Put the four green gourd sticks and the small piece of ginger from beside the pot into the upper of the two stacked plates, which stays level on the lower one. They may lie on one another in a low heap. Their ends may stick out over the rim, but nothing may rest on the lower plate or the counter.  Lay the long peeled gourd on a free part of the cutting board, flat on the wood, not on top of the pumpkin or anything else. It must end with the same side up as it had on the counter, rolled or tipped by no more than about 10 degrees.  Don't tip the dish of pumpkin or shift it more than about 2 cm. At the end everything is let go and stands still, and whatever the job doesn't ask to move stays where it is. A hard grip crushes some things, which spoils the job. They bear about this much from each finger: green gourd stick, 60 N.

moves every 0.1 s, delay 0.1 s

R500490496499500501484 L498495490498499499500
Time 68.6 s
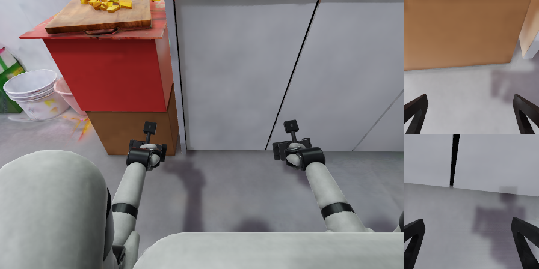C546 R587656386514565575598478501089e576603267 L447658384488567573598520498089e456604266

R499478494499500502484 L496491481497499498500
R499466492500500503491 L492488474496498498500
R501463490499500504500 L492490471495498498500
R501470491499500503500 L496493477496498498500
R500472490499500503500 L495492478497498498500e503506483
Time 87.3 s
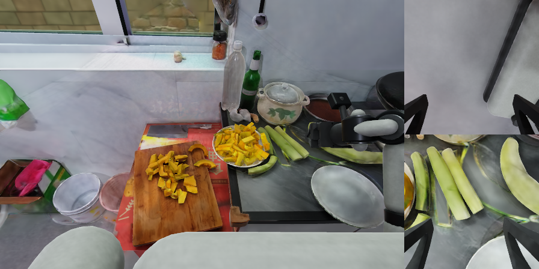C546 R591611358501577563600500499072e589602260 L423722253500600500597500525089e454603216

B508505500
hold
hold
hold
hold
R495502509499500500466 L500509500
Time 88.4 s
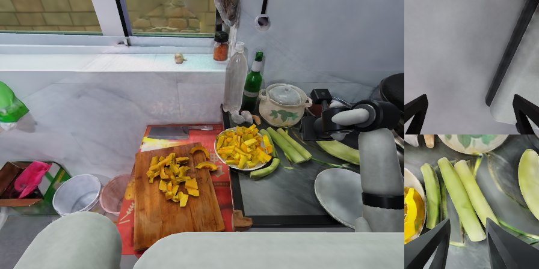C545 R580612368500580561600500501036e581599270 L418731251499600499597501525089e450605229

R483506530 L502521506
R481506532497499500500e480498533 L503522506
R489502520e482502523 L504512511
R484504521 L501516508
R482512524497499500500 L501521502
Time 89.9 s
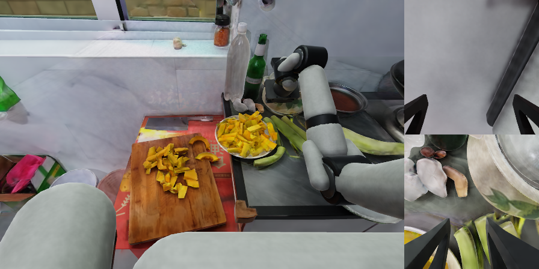C546 R559610398500586551600498503036e562581299 L417741249500600500597500525089e449610242

R493506511 L500507499
R494507508499499501500 L500505499
R497507505 L501503498
R498506504 Le502501508
R499508503e494501500 Le502500509
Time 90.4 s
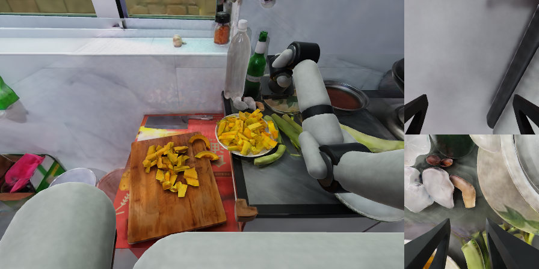C545 R559611403499586551600499503036e562578303 L420742251502600500597498525089e450611244

R499510503e493502500 L494500500e504501508
R497509502 L491499502e505502504
R499508501 L501501503e505502503
R502505500 L506502500e506502503
R501504500 Le505502503
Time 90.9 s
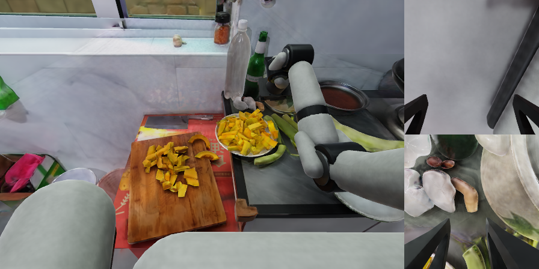C545 R558613404500586551600498504036e561578304 L420742251501600500597499525089e449610246

R501503500 L496500498e505502503
R501503500 L494500500e506502503
R501503500 Le506502503
R501502500 L505502501
L507502501
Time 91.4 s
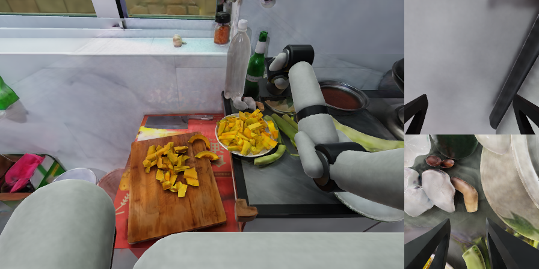C545 R558614404499586551600499503036e561578304 L418741251499600500597501525089e449610246

L501501499
L496500497e505502502
L498500499e505502502
Le506502502
Le506502503
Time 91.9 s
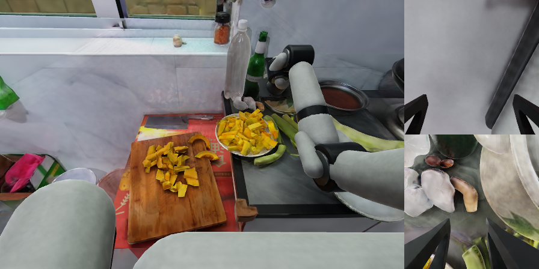C545 R558614404499586551600499503036e561578304 L420742251501600500597499525089e449610246

L497500499e507502503
Le508503502
Le508503502
Le508503503
R500509500
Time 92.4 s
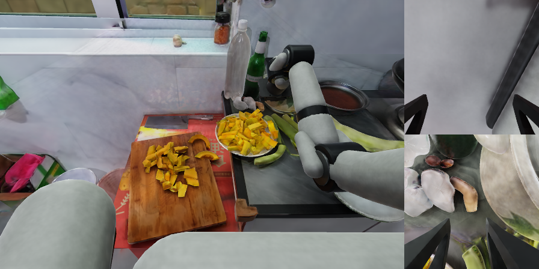C545 R558614404499586551600499503036e561578303 L419741251500600500597500525089e449610246

R499515499499500499500
R498515498
R498513499
R498509502500500499500
R498509502
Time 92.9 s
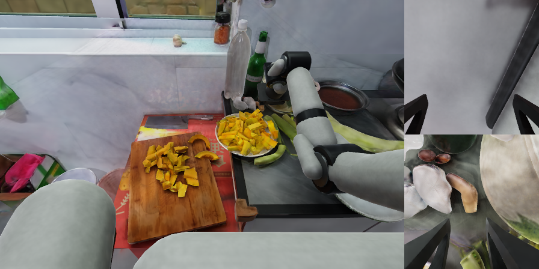C545 R559619404500587550600499503036e560579303 L419741251500600500597500525089e449610246

R498508502
R499506503
R499506504
R498505504e493497503
R498503503e493498502
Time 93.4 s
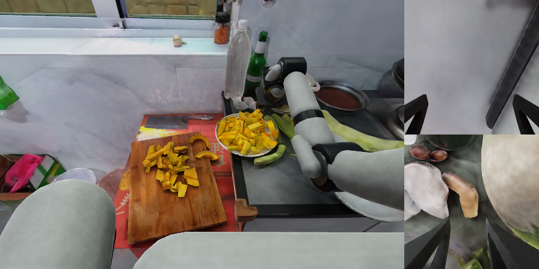C545 R559623406501587550600497503036e559578304 L419741251500600500597500525089e449610246

R497501502
R498502500
hold
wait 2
R500501502499500499500
R501504504498499499500
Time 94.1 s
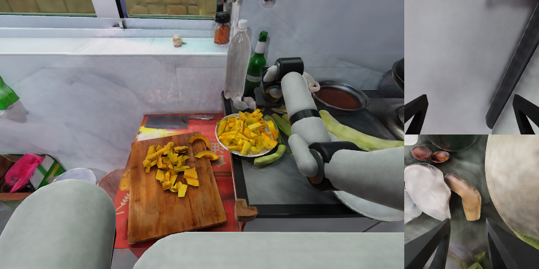C545 R558624406500587549600498503036e558577304 L419741251500600500597500525089e449610246

R501505505
R501504505
R501505504
R500506503
R499506503
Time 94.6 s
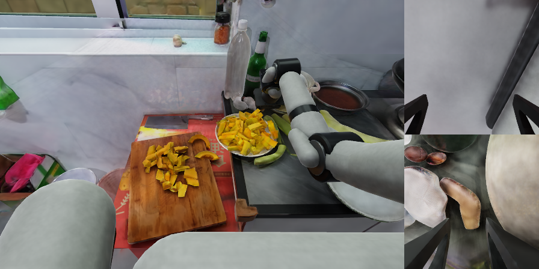C545 R558627408501588548600497504036e558574306 L419741251500600500597500525089e449610246

R500504503
R500502501
hold
hold
hold
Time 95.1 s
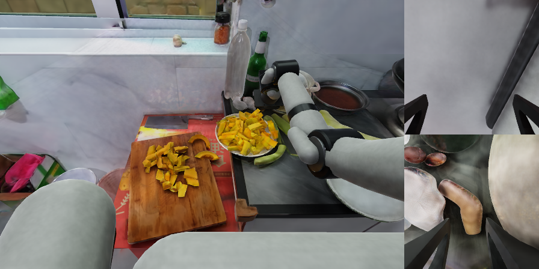C545 R558628409500588548600497504036e557573307 L419741251500600500597500525089e449610246

R500501500501500499500
R500502501502500499500
R500504500501500499495
R500503500501500499495
R500502500500500499490
R500501500500500499490
R500500501501500499490
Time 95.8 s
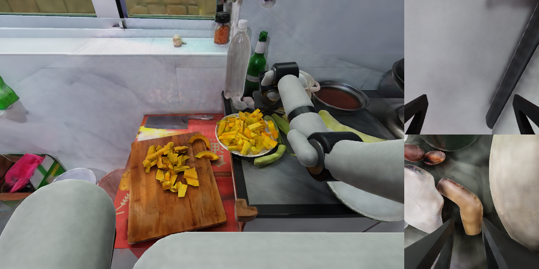C545 R558629409500587549600497504024e557574306 L419741251500600500597500525089e449610246

R500499501501500499490
R500501500500500499495
R500501500500500500495
R500501500500500500495
R500501500500500500505
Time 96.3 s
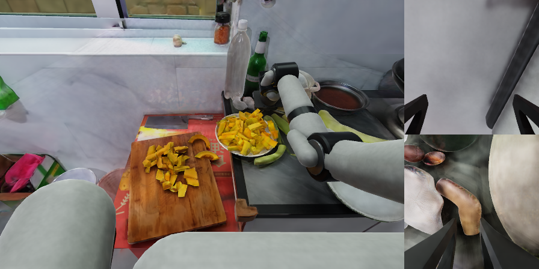C545 R558629409501587549600497504023e557574306 L419741251500600500597500525089e447609244

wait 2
R503496498 L496495503501500501500
R503496498 L500493500500500500500
R506493497 L496487495
R507491496 L495481491
R505486498 L500477493e474481465
R500485499 L500480492e478483476
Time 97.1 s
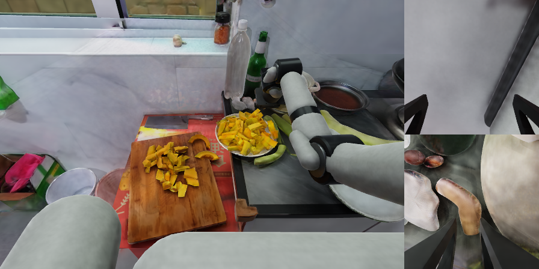C545 R559624408501587549600496504023e558575306 L419734253500600501597500526089e440605233

R500483500 L497484492
R501477501 L499492495
R501473501 L502498497
R507476488500497500500 L502501498
R513480476500495500500
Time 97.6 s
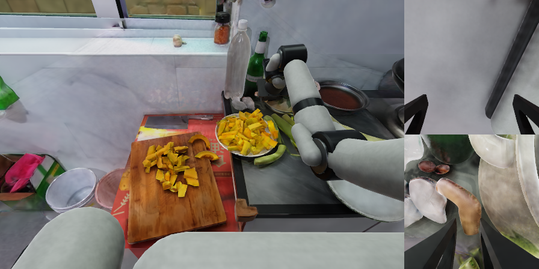C545 R559612407501587550600496505023e562575305 L419730251500600500597500525089e434601227

R517492472499495500500
R519505468498495500500
R517507465498494501500
R521506464499494500500
R521505477499497498500
